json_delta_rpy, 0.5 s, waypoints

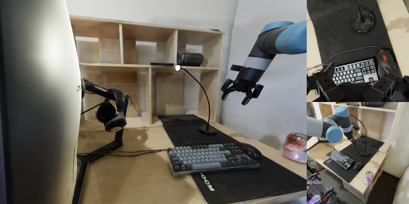R 538 -78 263, 34 9 -94, -31 -93 -20, 85. Camera 135 385 339, 97 -17 -16, -17 -99 0

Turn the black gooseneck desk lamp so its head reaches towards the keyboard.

{"arm": {"position": {"x": 123.6, "y": -57.9, "z": -107.9}, "rotation": {"roll": -15.4, "pitch": -20.8, "yaw": 27.6}}}
